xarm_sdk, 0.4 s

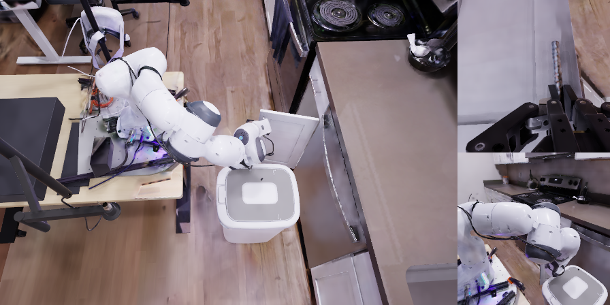R 526 47 -283, 41 59 -69, -83 56 -1, 11. Camera 279 -743 989, 5 45 -89, 100 -7 2
arm.set_servo_cartesian([526.1, 47.2, -282.5, -179.4, 46.1, -123.8])
arm.set_gripper_position(108)

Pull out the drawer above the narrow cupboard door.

arm.set_servo_cartesian([521.2, 61.7, -261.6, -182.2, 49.8, -123.6])
arm.set_gripper_position(427)
